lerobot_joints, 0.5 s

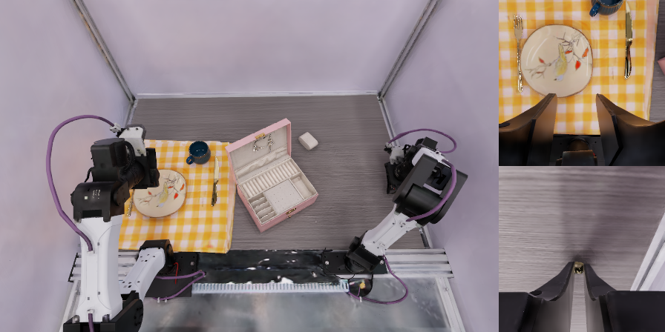R joints -36 103 62 -40 -7 -39, 258 -492 18, 21 0 -98, 7 -100 1, 9. L joints 2 48 73 -68 1 1, 195 309 284, 74 0 -68, 0 -100 0, 40. Camera -168 20 947, 50 1 -87, 0 -100 -1
{"right_j1.pos": -36.3, "right_j2.pos": 102.8, "right_j3.pos": 62.2, "right_j4.pos": -39.6, "right_j5.pos": -7.3, "right_j6.pos": -39.2, "right_grip.pos": 11, "left_j1.pos": 1.6, "left_j2.pos": 48.1, "left_j3.pos": 73.3, "left_j4.pos": -67.7, "left_j5.pos": 1.4, "left_j6.pos": 1.0, "left_grip.pos": 46}

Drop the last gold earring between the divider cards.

{"right_j1.pos": -21.7, "right_j2.pos": 80.7, "right_j3.pos": 55.5, "right_j4.pos": -55.3, "right_j5.pos": -14.7, "right_j6.pos": -53.2, "right_grip.pos": 0, "left_j1.pos": 1.6, "left_j2.pos": 48.1, "left_j3.pos": 73.3, "left_j4.pos": -67.7, "left_j5.pos": 1.4, "left_j6.pos": 1.0, "left_grip.pos": 46}
